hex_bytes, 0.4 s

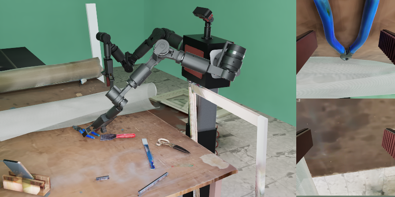R -267 734 2218, 3 100 3, -36 -1 93, 86. L -332 826 1696, -58 67 47, -63 -1 -78, 80. Camera 842, 0 34 94, 100 0 0

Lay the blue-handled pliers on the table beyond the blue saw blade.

80080080080080080000080780181180481281118B
